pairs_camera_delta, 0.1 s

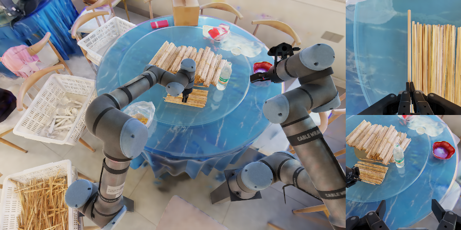R 397 -155 826, -4 3 100, 100 -6 5, 88. L 78 -91 1160, 1 49 87, 22 -85 48, 5. Camera 1063, -2 -50 -87

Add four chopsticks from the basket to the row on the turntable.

L: position x=+0 y=+3 z=+4 rotation rx=-0.3 ry=-0.1 rz=+0.0 grip=-5
